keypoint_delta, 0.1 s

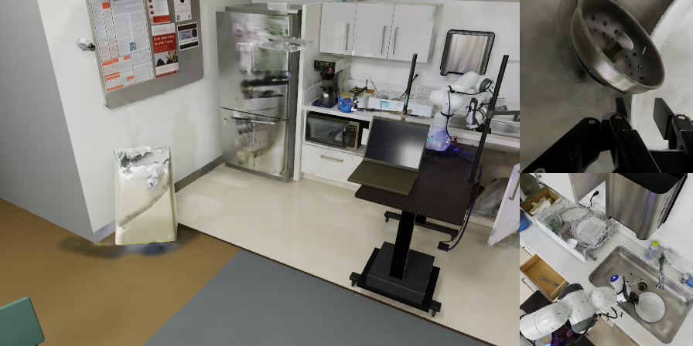R 1932 1281 3090, 55 81 -20, 82 -57 -2, 32. Camera 1180, 0 46 89, 100 0 0

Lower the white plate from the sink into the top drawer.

R512512498492505503501503503
